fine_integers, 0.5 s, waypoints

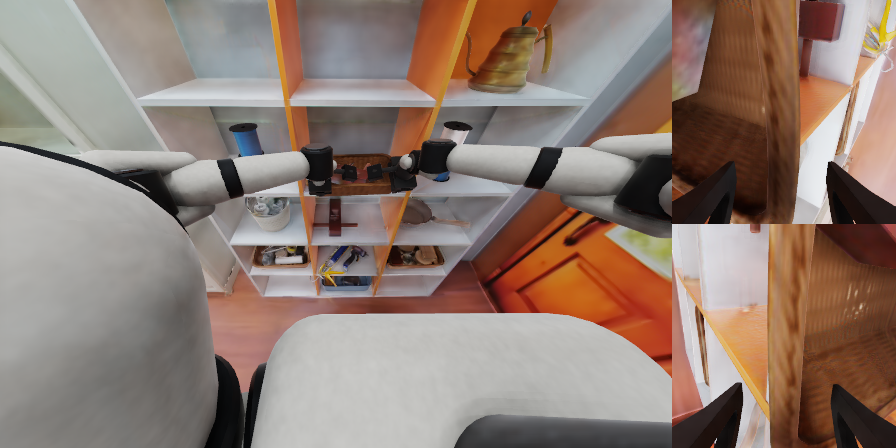R 608 -139 -241, 52 4 -86, 85 7 52, 50. L 587 111 -239, 52 4 -86, -85 -7 -52, 49. Base. Camera 62 62 126, 70 0 -72, 0 -100 0
60771,-13856,-24135,18467,19912,5537,5003,58693,11145,-23892,-19814,18273,-5102,4933,0,0,0

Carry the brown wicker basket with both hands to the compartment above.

61361,-13641,-25311,18467,19912,5537,567,59476,11061,-25068,-19814,18273,-5102,537,-1,0,6
